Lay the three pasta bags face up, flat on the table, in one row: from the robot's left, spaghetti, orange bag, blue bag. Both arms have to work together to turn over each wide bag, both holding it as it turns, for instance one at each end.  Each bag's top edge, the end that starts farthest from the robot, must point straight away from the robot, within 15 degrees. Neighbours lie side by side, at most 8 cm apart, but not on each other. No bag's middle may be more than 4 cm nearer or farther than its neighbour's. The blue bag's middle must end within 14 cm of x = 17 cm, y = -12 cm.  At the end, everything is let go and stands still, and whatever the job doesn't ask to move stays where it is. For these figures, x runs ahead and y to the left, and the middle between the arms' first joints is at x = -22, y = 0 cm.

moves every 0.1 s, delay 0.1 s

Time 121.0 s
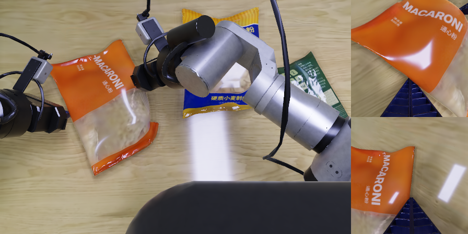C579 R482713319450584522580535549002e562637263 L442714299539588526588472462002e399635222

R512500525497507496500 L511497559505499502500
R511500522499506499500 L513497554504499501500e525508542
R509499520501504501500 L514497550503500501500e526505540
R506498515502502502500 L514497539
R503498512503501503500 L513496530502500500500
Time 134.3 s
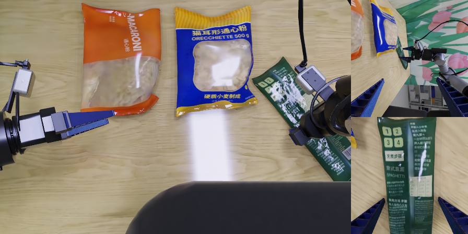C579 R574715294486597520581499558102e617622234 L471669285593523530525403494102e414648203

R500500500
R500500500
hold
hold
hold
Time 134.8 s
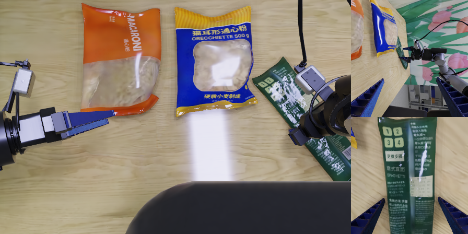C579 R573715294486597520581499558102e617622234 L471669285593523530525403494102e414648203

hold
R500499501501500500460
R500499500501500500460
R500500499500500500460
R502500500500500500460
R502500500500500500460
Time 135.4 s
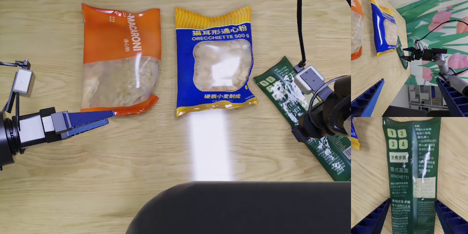C579 R573715294486597521581499558081e617622234 L471669285593523530525403494102e414648203

R502500500500500500460
hold
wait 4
R500497500
R500494500
R498485501
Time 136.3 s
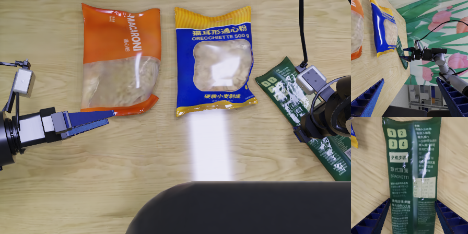C579 R574715294486597520581499558081e617621233 L471669285593523530525403494102e414648203

R497478502
R497468504
R497462504
R496457505
R496455504
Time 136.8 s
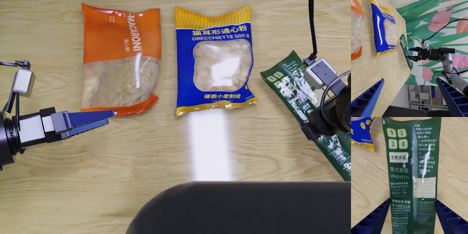C579 R574702293486597519582500558081e621615234 L471669285593523530525403494102e414648203

R488458505499501505490
R481463505496503509490
R472469505492506515490
R466474506490508518490e492511510
R461479506489510520490e489518509 L500500500
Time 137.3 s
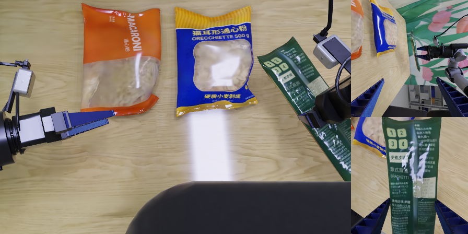C579 R565684293471595511584519551081e622609237 L471669285593523530525403494102e414648203

R459480505489510521490 L501499501
R461483505490510521490 L504499501500500498500
R460485505490509522490 L508499501499500497500
R460487503491510523490 L512500502499500495500
R460488503491510523490 L514499503499500494500
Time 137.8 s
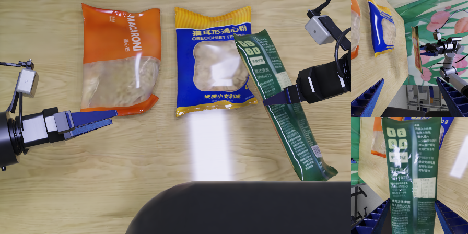C579 R545676295438578503575559530081e616618240 L473669285593520530522403495102e416649203

R460489502492510524490 L515499503499500494500
R459489503493510524490 L515499503499501494500
R460491502493510524490e479536485 L516499503498501494500
R460491503494509525490e474537483 L516499502498501494500
R460491503495510525490 L515498502499500494500
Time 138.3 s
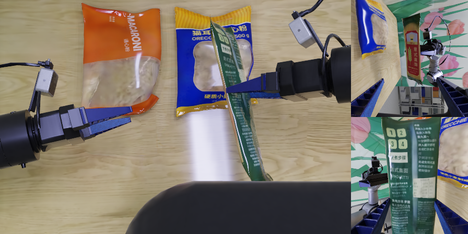C579 R524671297412546508547588510081e608633234 L481668286595511529512401497102e420651205

R461492503496511525490 L515499503499500494500
R462493502497509524490 L515499503499501494500
R464494502497508523490 L514499503499501494500
R473494503497506518490 L511499501499500496500
R482495501497504513490 L508500500499500497500
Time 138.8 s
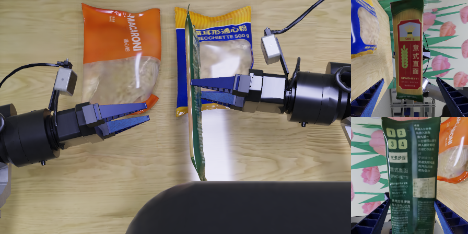C579 R506669298403508522508600501081e593648226 L488668287596501528501400499102e425654207

R491495501499502507490 L503500500
R496496500 Le495498502
R499496501 Le494498502
R498495501
R498494501
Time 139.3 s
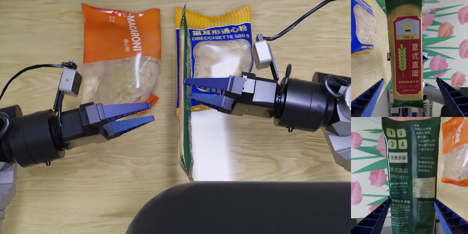C579 R503669299403501524501600499081e588651224 L490667287596499528499400500102e425654207

R498494500
R498496500
R499497500
hold
hold
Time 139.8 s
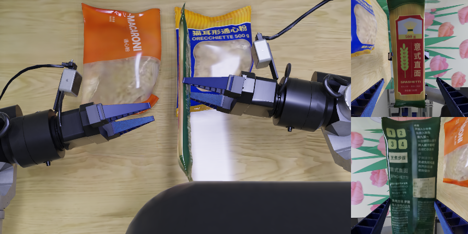C579 R503668299403500524500600500081e587651224 L489668287596499528499400500102e425654207

hold
hold
L508500503
L516500506
L529499509
L537499511500501500500
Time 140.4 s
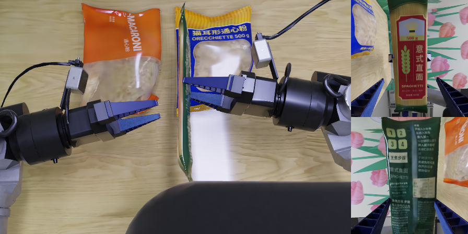C579 R502668299403500524500600500081e587651225 L494668288596500529500400500102e427654208

L534498509e506503511
L527498508e501501509
L517500504500501501460
L510500502500501501460
L504499501500500500460
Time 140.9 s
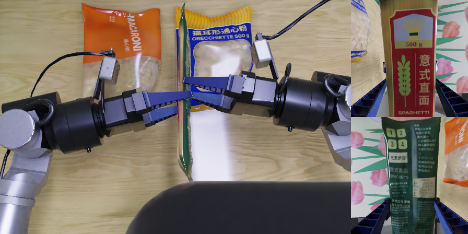C579 R503668299403500524500600500081e587651225 L507668292596501527501400500085e430656212

L503499500500500500460
L502499499500500500460
L502500499500500500460
R498501499 L502500499
L502500499
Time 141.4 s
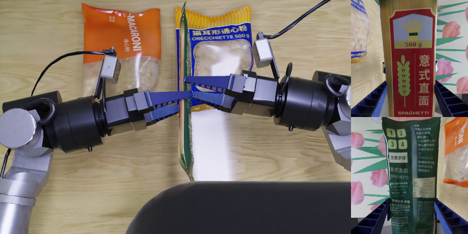C579 R503668299403500525500600500081e588651225 L507668292596501528501400500080e430656212

L502499499
L502499499
L502499499
L502500499
L502500499
L502499499
R499500499500499500523 L502499499
R499500499500499500523 L502499499
R499500499500500500519 L502499499
R501503501 L500498500
R501504500 L499498500
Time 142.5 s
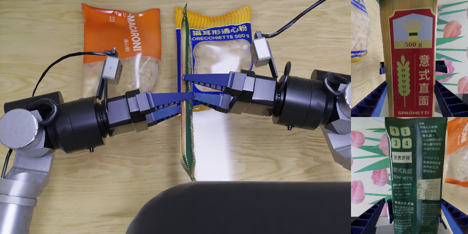C579 R502667299403499524499600500102e587651225 L508668292596501527501400500080e430656212

R501503500 L499498500
R501502500
R504501500
R508501499
R521500496501500499500 L495500502500500501490
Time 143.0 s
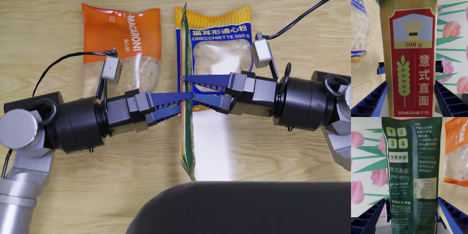C579 R503668299403500524500600500102e588650224 L508668292596501527501400500080e429655212

R531500494 L490500504500500503490
R536501495503502495500 L473502511500500510490e471490508
R537502496504503491500 L458503516500500516490e461484513
R535501498507503487500 L445504522501499521490
R532500500508503485500 L439504524501500523490
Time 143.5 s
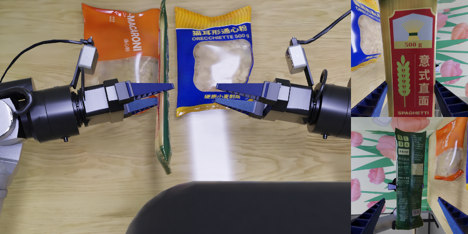C579 R519669296404508526509599504102e597646219 L495669297595517527517402501080e419651217

R530499500509503484500 L435506526500500525490
R530500499509503483500e519486484 L435509526500500526490
R530500499509502483500e517486484 L435512526500499527490
R530499500509502484500 L436513526500499527490
R531500500509502484500 L440515524499500528490
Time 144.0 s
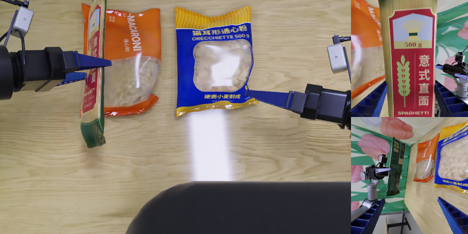C579 R535669295412532534539590517102e608638211 L462674310577557527560420500080e402636229

R531500499509502483500 L443518522499500529490
R531500499508502483500 L449521520500500530490e496483522
R530500499508501483500 L454524518499499530490e501489520
R530500500508501483500 L465526514499499529490
R530500500508500483500 L470527512500500530490
